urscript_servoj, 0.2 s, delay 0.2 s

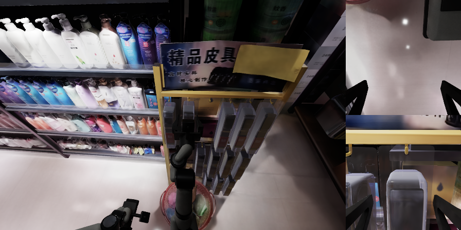R joints -32 -22 -3 -119 -15 60 -1, 680 -80 998, 99 5 10, 5 -100 0, 73. L joints -54 72 -74 -142 -7 57 -58, 349 172 559, 0 -1 -100, -100 3 0, 90. Torso joints 280. Base. Camera 268 -92 1511, 63 11 -77, 13 -99 -4
servoj([-0.5524, -0.3917, -0.0525, -2.0806, -0.2589, 1.0396, -0.0113]) # right
rq_move(48) # right
servoj([-0.9490, 1.2624, -1.2961, -2.4739, -0.1189, 0.9991, -1.0154]) # left
rq_move(1) # left
set_torso([0.280])
set_base([0.000, 0.000, 0.0000])

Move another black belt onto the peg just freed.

servoj([-0.5667, -0.3984, -0.0349, -2.0373, -0.2593, 1.0111, -0.0140]) # right
rq_move(46) # right
